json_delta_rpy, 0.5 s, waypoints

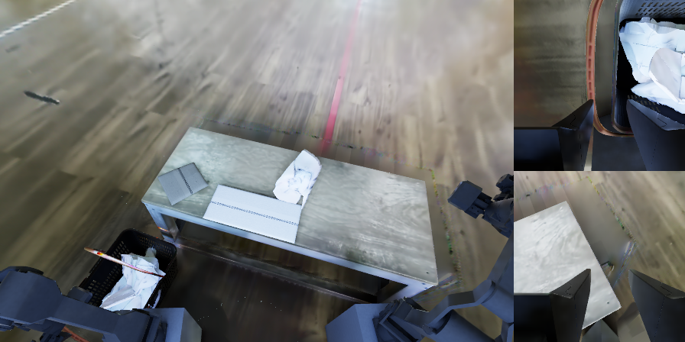R 203 -513 257, 39 -39 -83, -71 -71 0, 35. L 43 579 -103, -1 -3 -100, 93 -38 0, 31. Camera -101 67 822, 62 -4 -78, -3 -100 3

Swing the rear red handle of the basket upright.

{"right": {"position": {"x": 0.3, "y": 0.1, "z": -0.1}, "rotation": {"roll": 0.0, "pitch": 0.0, "yaw": 0.1}}, "left": {"position": {"x": -18.5, "y": 6.6, "z": -50.9}, "rotation": {"roll": 0.5, "pitch": 1.0, "yaw": -0.2}}}
